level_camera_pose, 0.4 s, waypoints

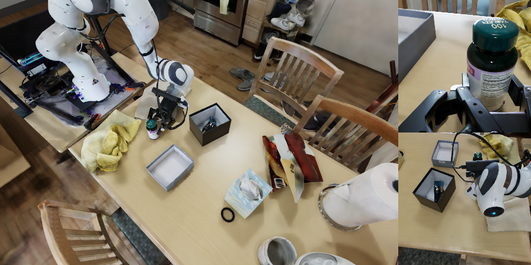R -212 796 539, -46 36 -81, -87 -1 49, 49. Camera 836, 0 83 55, 100 0 0
R447699385454536419413499549049

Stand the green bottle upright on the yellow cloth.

R447700385454536419413500550078
